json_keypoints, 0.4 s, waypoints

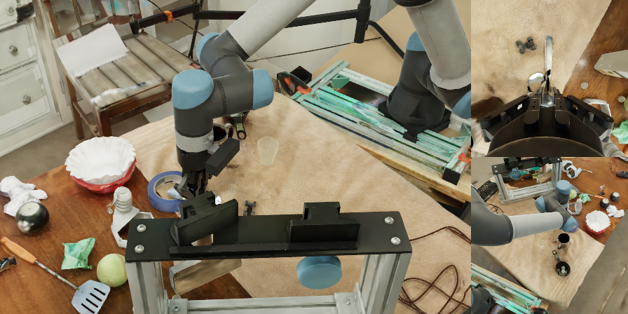R 677 -14 43, 1 0 -100, 90 44 1, 21. Camera 1086 731 910, -42 -62 -67, -83 56 0
{"arm": {"points": [676.1, -14.4, 162.9, 658.6, -23.6, 42.7, 695.5, -5.3, 43.0]}}

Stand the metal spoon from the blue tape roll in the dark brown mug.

{"arm": {"points": [676.4, -11.4, 150.2, 657.9, -20.6, 30.3, 694.6, -2.1, 30.2]}}
